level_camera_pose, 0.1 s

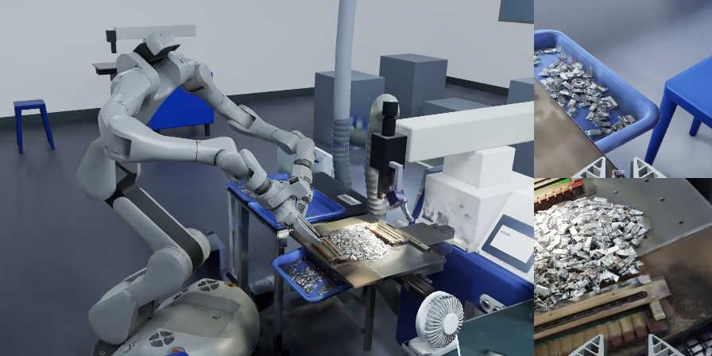R 147 731 1471, 65 75 16, 7 14 -99, 24. L 86 791 1683, -18 57 -80, -97 0 23, 14. Camera 811, 0 34 94, 100 0 0
R537683618565575516507514401024 L522698671482557420403500523014

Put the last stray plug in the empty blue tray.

R537683618565575516507514401025 L522699670482557420403501523015
